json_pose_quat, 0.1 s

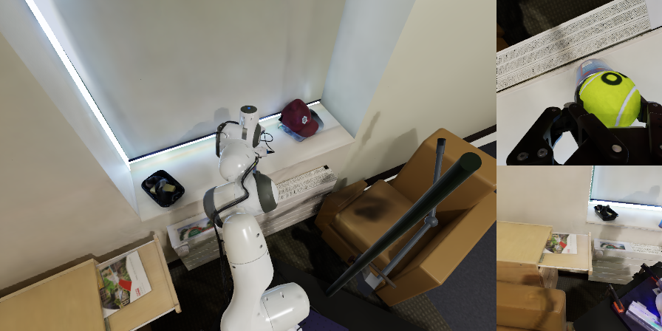R 367 -624 179, -2 1 -100, 87 49 -1, 60. Camera -12 126 1253, 28 -54 -80, -89 -45 0
{"arm": {"position": [0.367, -0.624, 0.179], "rotation": [0.011, -0.503, -0.864, -0.002], "gripper": 0.060}}

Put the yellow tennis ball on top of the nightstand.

{"arm": {"position": [0.369, -0.627, 0.172], "rotation": [0.003, -0.503, -0.864, -0.001], "gripper": 0.020}}
